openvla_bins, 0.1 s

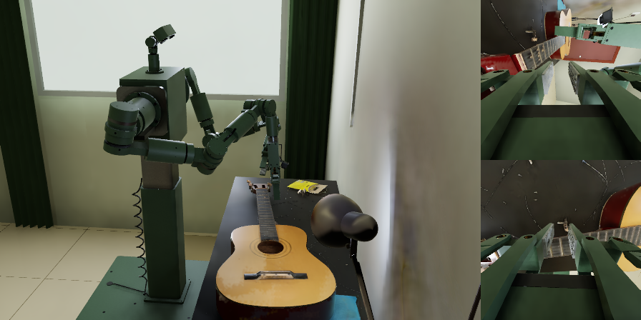R 143 134 1822, 9 97 23, -11 24 -96, 26. L 95 39 1968, -21 56 -80, -3 -82 -57, 27. Camera 891, 0 -94 -34

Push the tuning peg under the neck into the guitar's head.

131 145 129 125 125 132 81 128 128 128 128 128 128 85
